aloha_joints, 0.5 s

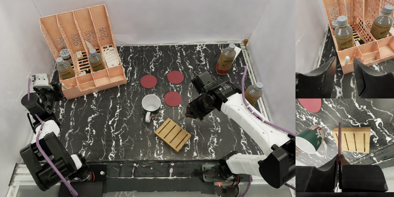R joints 30 71 62 -63 1 85, 210 -152 156, 28 12 -95, -78 -54 -30, 3. L joints 34 70 26 39 33 6, 348 435 190, 100 3 -7, 3 -100 -6, 34. Camera -178 -3 938, 51 3 -86, 0 -100 -3
[0.599, 1.225, 0.451, 0.677, 0.570, 0.112, 0.38, 0.515, 1.241, 1.089, -1.105, 0.021, 1.483, 0.03]

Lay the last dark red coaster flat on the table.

[0.599, 1.225, 0.451, 0.677, 0.570, 0.112, 0.38, 0.156, 1.263, 0.673, -0.117, 0.042, 1.587, 0.00]
